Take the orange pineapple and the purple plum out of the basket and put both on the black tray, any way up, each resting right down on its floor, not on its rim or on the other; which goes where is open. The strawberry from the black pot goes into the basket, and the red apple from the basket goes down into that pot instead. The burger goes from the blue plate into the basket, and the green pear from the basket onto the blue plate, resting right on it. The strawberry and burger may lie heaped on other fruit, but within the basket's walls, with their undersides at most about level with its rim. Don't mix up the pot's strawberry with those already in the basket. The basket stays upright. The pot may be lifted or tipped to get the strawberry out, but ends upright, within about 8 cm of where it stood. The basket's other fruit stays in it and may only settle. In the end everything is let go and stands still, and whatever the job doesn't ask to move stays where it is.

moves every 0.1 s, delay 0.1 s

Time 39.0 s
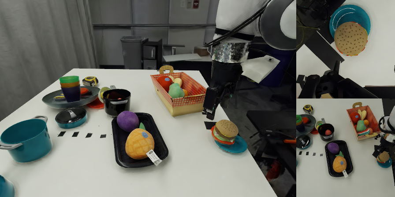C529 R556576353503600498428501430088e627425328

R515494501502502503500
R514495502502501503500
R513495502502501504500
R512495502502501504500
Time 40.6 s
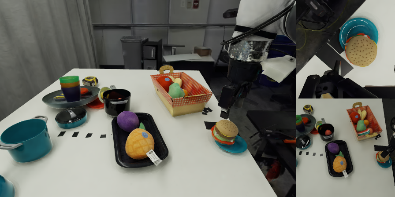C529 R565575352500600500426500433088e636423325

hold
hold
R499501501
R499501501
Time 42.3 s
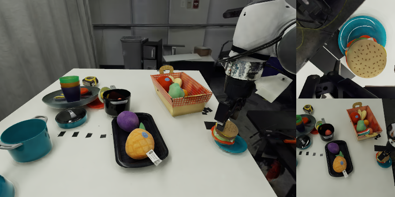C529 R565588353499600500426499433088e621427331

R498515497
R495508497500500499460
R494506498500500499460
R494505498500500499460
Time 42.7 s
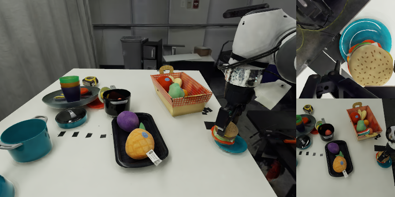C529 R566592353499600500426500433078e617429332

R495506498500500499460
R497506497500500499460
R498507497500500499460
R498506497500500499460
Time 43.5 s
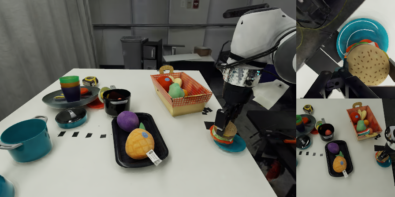C529 R565591353499600500426499432064e617429332

R505496497
R508485495
R505471497
R501456498
R499458499
R500464500
R504475500
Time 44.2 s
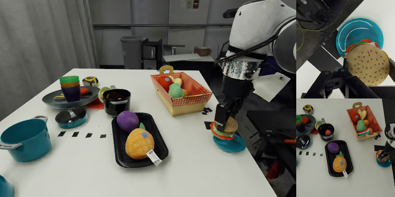C529 R564585353500600499426500433064e622427330

R507485499
R509490499
R509491498
R508491498
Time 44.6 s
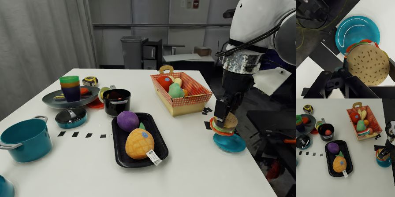C529 R563583353500600500426500433064e626425328

R506491499
R504492499
R502495500
hold
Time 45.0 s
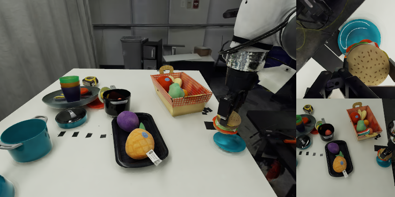C529 R565581352500600500426500433064e629424327

hold
R498503501
R498503501
R498503501
R498503501
R498503501
R498503501
R498503501
R498503501
R501493501499499499490
R504482501
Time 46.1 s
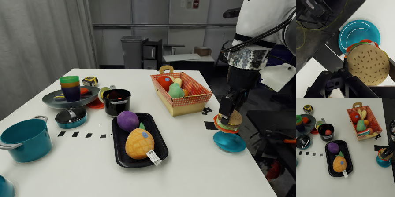C529 R565580352500600500426500433064e631424327

R500469508500496500490
R496456515500493501490
R492450524500491502490
R490450531500490502490
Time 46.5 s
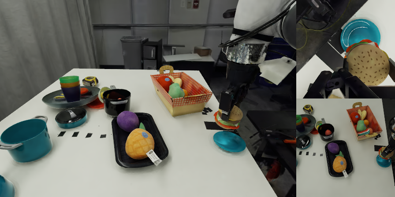C529 R565575354502600500427501431064e635423326

R489456537500490502490
R489463540500489502490
R488470542500489501490
R487475543500489501490
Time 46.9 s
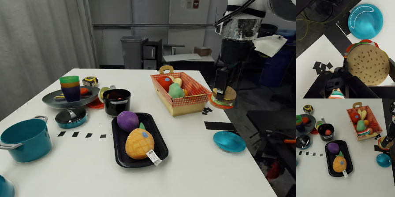C529 R561563364500600500433500425064e641422325

R485480544500489500490
R484485545500489500490
R483491547500489499490
R482496548499489499490
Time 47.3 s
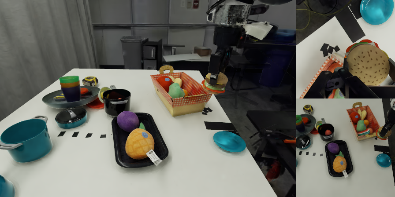C529 R558557377499600501440500420064e641422327

R481499549499489499490
R480501549499489499490
R479503547498489499490
R478505546498489500490
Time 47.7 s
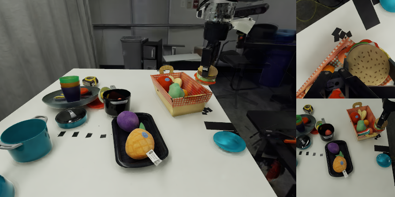C529 R555556391500600502448502415064e634424332

R477507544497490501490
R476509544497490501490
R477511543496490501490
R476513543496490501490
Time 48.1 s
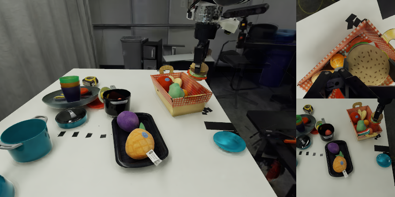C529 R551558405501600503456503410064e625427337

R476516542496490501490
R475519542497490502490
R475524540497490502490
R475528537497490502490
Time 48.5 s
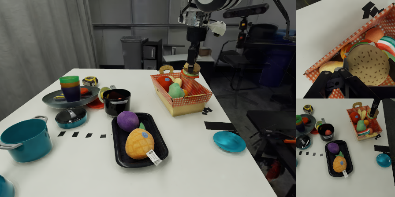C529 R548562418502600503465503407064e616433344

R477532530496491503490
R478532523496493503490
R479529517497494504490
R481518510497496504490
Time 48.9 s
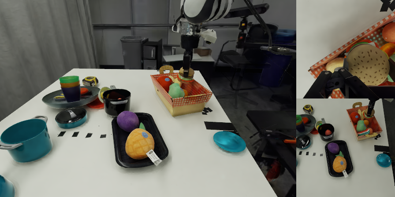C529 R545571427504600502471503404064e608440351

R482514505498497505490
R484512502498498505490
R486511501498498505490
R487511501498498505490
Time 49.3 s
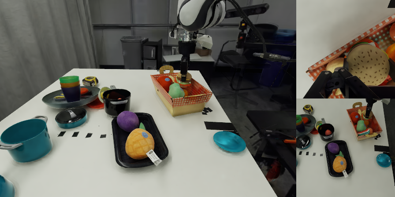C529 R544577429505600502473503404064e605444354

R487509501498498505490
R488509501498499505490
R489509499498499505490
R491509498497499505490
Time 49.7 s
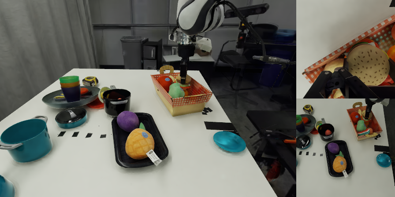C529 R544579429505600502474503404064e604445355

R491509498497499505490
R491507499498499505490
R491504499498499505490
R491503499498499505490
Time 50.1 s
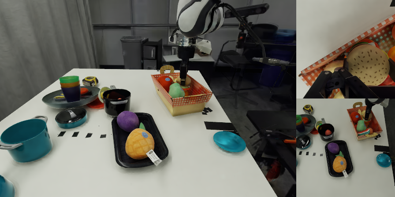C529 R544581429504600502473503404064e603446355

R491502499498499505490
R491502499498499505490
R492502499498499504490
R494501499499499503490
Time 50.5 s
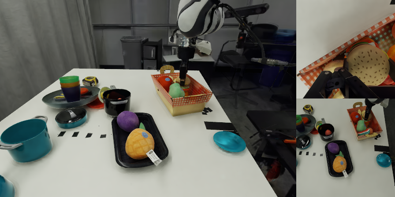C529 R543582429502600500474501404064e603446356

R495500499
R496500500
R497500500
hold
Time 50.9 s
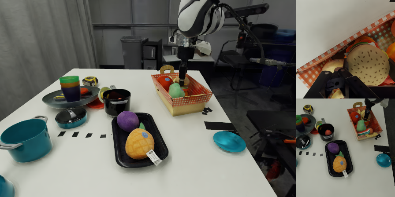C529 R542582428500600500474500403064e603446356

hold
hold
R499500500500500500516
R500500500500500500516
R500500500500500500516
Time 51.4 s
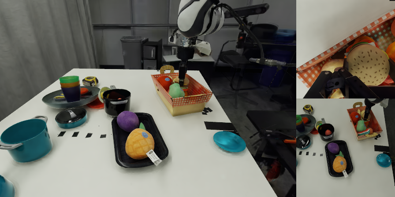C529 R541582428500600500474500403067e603446356

R500500500500500500510
hold
R503500500
R503499500
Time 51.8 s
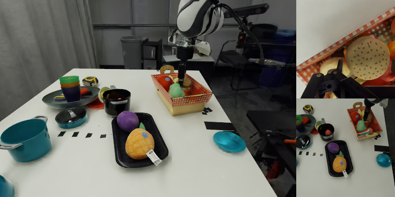C529 R541582429499600500474500403080e603446356

R502499500
R502499500
R502499500
R502499500
R505488497
R507477495
R504472491500506499500
R502468486500513499500
R499471481499520499500
R496477477499525498500
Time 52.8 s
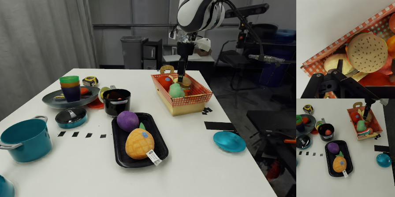C529 R540577429499600500468500405080e604445355

R496483475499528498500
R497486474499529498500
R498488474499529499493
R499488473499529499493
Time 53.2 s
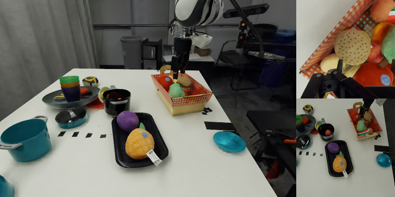C529 R536573425499600501445500417080e604443351

R500487473499530499493
R500487472499530499500
R500487472499530499500
R500487471499530499500
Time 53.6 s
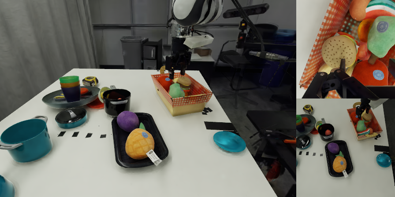C529 R533572421499600501423500436073e603442348

R501487472499529499500
R502488474498527500500
R503489477498522500500
R505490479498517499500
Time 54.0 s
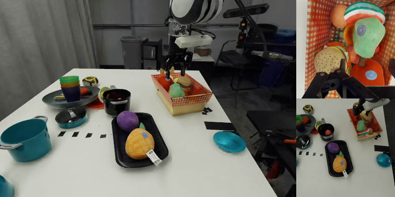C529 R531570416499600501409500458073e603441345

R506491481499515499500
R505491480499514499500
R504491480499513499500
R504491480499512499500
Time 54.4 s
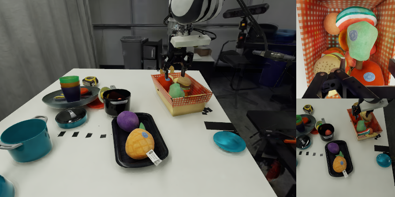C529 R530569413499600501404500471073e603440343

R506491483499509499500
R508492486499506499500
R509492488499504499500
R510493489499504499500
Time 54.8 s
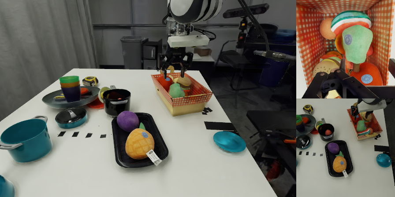C529 R529569411500600501403500477073e602440342

R509493489499503499500
R509493488499503499500
R507493489
R505494492
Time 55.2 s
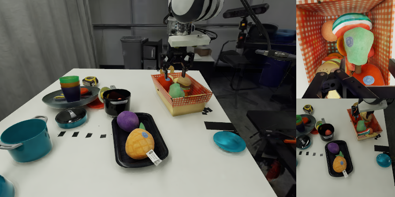C529 R530568410500600500402500479073e603439341

R504497496
R502499500
R501501503
R500502504
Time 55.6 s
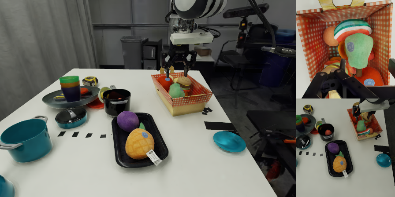C529 R531567408500600499402500480073e605437340

R499502504
R499502504
R499502503
R499502503
R499502503
R498502503
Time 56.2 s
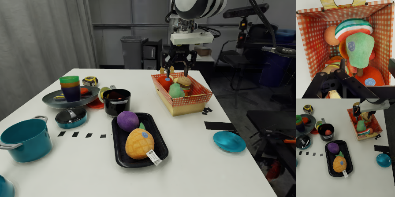C529 R531567408500600500402500480073e605437340

R498502503
R498511502500501500500
R498520502500503500500
R498532502500504500500
R496540502500506501500
R494543501500505502500
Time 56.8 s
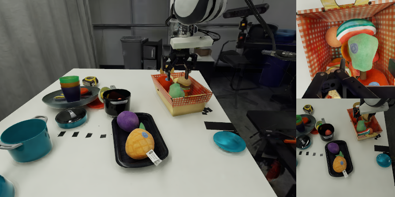C529 R532571408502600500402502482073e603439340

R493542500499504503500
R496535497499502503500
R499527495499502504500
R498516496498501504500
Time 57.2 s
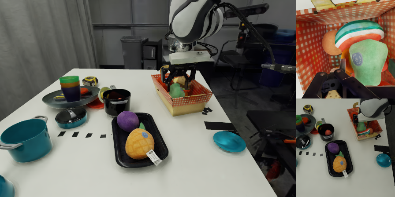C529 R533583408503600501401504485073e598444342

R498508497498501504500
R498502497498501504460
R497500498498501504460
R497500497498500504460
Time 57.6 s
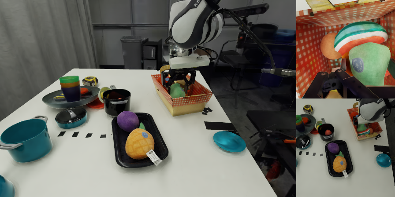C529 R533586407504600501401504485063e596446343

R497500497498500504460
R498500498499500503460
R500500498499500502460
R501500498
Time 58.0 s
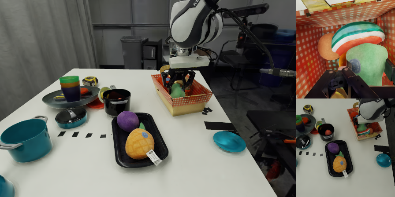C529 R532586407501600500401501486055e596446343

R501499498
R501499498
R501498498
R503489496
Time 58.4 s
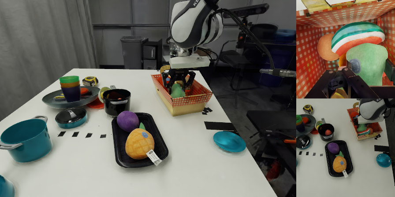C529 R533586407500600500401500486055e597445343

R506480495
R507468494
R508459494
R505453498
R502451502
